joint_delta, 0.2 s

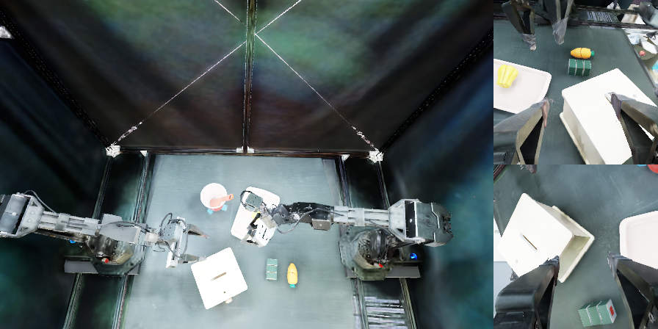R joints -12 -3 25 30 29 0, 25 -9 180, -13 66 -74, 81 -36 -47, 49. L joints -2 -31 66 11 -16 -17, -21 126 195, -9 -93 -35, -99 4 15, 65. Camera -163 7 1121, 43 -1 -90, 1 -100 2

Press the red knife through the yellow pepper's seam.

R442528424532592555499
